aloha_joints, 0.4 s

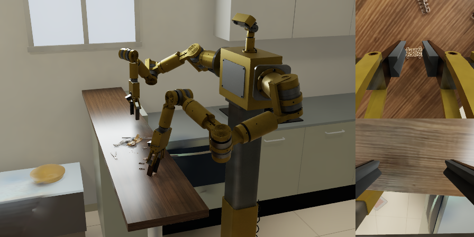R joints -47 41 85 -101 58 134 27, 433 -454 44, 2 1 -100, 5 -100 -1, 91. L joints 15 71 -23 -81 -66 91 -21, 515 178 16, 17 -22 -96, -78 -63 0, 25. Camera 946 1674 835, -33 -88 -34, -94 35 0
[0.266, 1.248, -0.405, -1.422, -1.156, 1.596, -0.363, 0.28, -0.825, 0.714, 1.486, -1.755, 1.013, 2.340, 0.473, 1.00]

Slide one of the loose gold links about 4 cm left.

[0.258, 1.249, -0.408, -1.425, -1.162, 1.605, -0.367, 0.22, -0.825, 0.714, 1.486, -1.755, 1.013, 2.340, 0.473, 1.00]
